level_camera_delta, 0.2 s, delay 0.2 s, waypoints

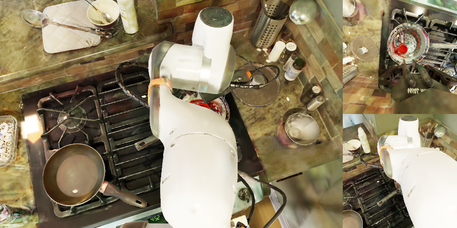R 88 824 398, -3 100 -1, -88 -3 -47, 28. Camera 1041, 0 93 36, 100 0 0

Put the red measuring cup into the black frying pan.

R497497495501501497501
